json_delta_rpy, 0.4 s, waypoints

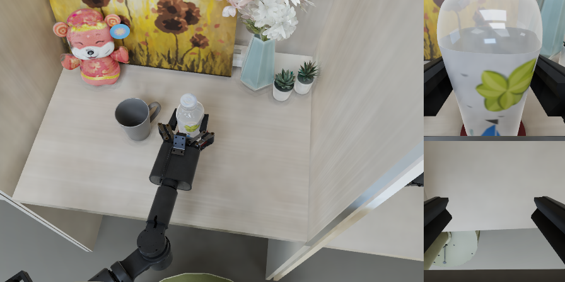R 400 -429 125, 0 0 -100, -4 -100 0, 78. L 546 80 100, 98 -7 -16, -7 -100 1, 63. Camera 71 -38 933, 44 6 -90, 14 -99 0

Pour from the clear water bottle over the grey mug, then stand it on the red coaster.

{"right": {"position": {"x": -1.0, "y": 2.0, "z": -1.0}}, "left": {"position": {"x": 0.5, "y": 0.8, "z": -2.3}, "rotation": {"roll": 0.6, "pitch": -0.6, "yaw": 0.1}, "grip": 1.00}}
